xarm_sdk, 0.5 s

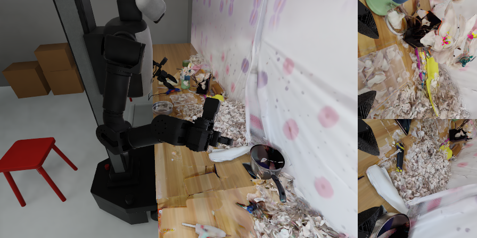R 351 -378 215, 51 58 -64, 80 -60 8, 92. L 266 337 94, 78 -22 -58, -28 -96 -2, 92. Camera 115 -909 742, 10 79 -61, 99 -13 0
right.set_servo_cartesian([350.8, -377.7, 214.8, 172.6, -50.2, 58.7])
right.set_gripper_position(850)
left.set_servo_cartesian([266.0, 337.1, 94.4, -178.3, -54.4, -17.5])
left.set_gripper_position(850)

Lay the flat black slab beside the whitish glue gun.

right.set_servo_cartesian([303.7, -296.8, 173.4, 175.9, -40.9, 96.2])
